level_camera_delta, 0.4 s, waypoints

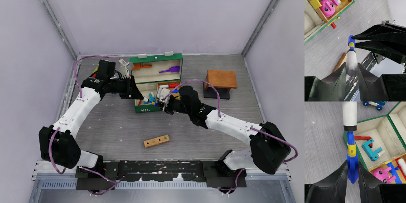R 9 777 428, -85 36 38, 31 -24 92, 16. L -73 720 441, 79 55 25, 61 -69 -40, 17. Camera 955, -2 87 50, 100 2 0

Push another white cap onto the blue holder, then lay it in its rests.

R500500500500500500484 L510509500501499499483
